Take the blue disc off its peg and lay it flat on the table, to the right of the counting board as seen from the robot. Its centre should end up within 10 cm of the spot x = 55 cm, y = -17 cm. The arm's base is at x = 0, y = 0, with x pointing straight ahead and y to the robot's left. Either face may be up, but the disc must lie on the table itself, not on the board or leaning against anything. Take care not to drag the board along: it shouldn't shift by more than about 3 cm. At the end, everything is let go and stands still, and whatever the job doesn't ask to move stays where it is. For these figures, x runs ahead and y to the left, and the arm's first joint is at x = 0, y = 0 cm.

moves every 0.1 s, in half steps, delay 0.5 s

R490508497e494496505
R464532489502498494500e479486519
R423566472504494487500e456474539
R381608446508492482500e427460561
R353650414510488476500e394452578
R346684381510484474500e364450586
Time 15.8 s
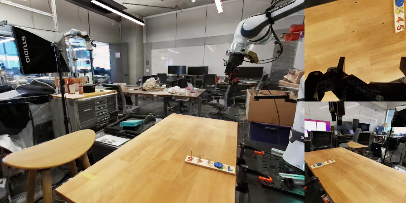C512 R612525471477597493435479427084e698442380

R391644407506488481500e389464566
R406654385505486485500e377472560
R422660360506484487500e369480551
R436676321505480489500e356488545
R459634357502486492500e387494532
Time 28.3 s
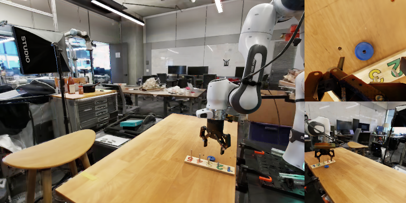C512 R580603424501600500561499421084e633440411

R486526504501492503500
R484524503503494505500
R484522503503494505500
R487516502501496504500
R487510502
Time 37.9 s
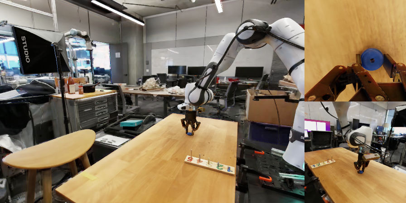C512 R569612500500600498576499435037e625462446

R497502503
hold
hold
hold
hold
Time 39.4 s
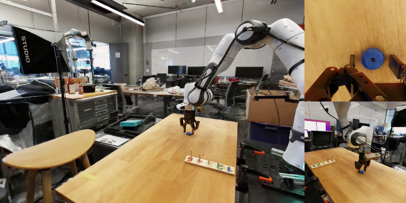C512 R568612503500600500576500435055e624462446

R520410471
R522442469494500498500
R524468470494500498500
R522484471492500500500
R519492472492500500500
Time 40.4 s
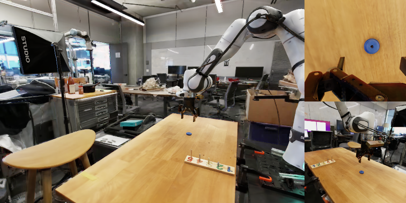C512 R566590505500600503577502436084e631452438

R501494496
hold
R499504502
R499506502
R499504504
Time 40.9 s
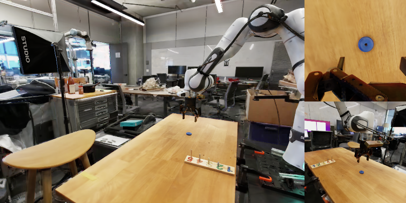C512 R568590502500600501576501435084e632451437

R497504503
R497504503
R497504503
R497504503
R497504503
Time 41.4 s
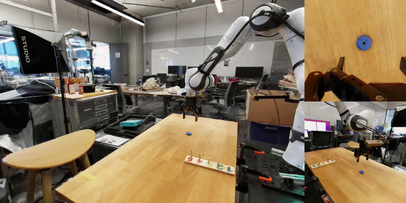C512 R568589501500600500577500436084e633450437

R497504503
R497504503
R497504503
R497504503
R496502505
R496500505
R494500505
R496500505
R497500503
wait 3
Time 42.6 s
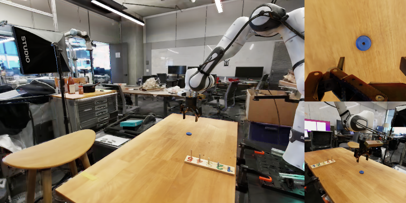C512 R568589501500600500577500436084e633450437

hold
hold
hold
hold
hold
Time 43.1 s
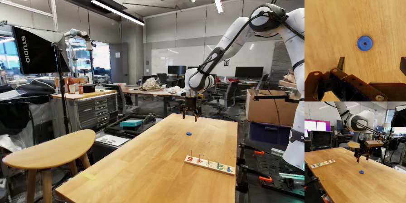C512 R568589502500600500577501436084e633450437

hold
hold
hold
hold
hold
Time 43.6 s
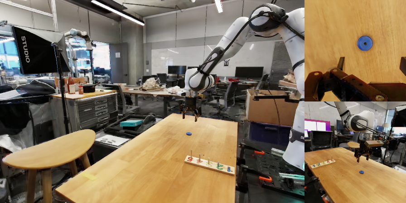C512 R568589502499600500577501436084e633450437

hold
hold
hold
hold
hold
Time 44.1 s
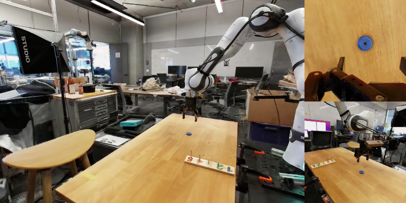C512 R568589502499600500577501436084e633450437

done
